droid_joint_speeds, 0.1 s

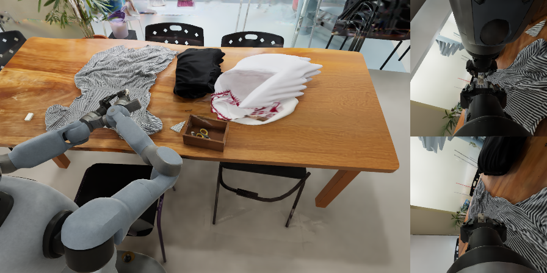R joints -1 78 -42 65 133 24 25, 780 73 123, 87 31 -38, -26 -38 -89, 25. L joints 20 -58 28 -83 10 27 -9, 738 91 127, 96 -22 -17, -25 -38 -89, 39. Camera -118 -487 1035, 60 10 -80, 17 -99 0

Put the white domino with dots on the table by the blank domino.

[0.00, 0.00, 0.00, -0.01, 0.00, 0.00, -0.01, 0.87, -0.01, 0.00, 0.00, 0.00, 0.00, 0.00, 0.00, 0.61]
